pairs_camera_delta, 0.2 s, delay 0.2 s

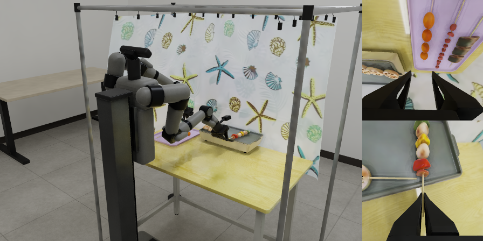R 271 110 1959, 57 69 44, 59 3 -81, 3. L 37 2 2142, 20 81 55, -79 -20 58, 46. Camera 858, 0 -94 -34

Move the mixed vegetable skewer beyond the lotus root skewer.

R: position x=+7 y=-40 z=-17 rotation rx=+0.0 ry=+0.3 rz=-0.6 grip=-3 | L: position x=+0 y=+0 z=+0 rotation rx=+0.1 ry=+0.0 rz=-0.1 grip=+1
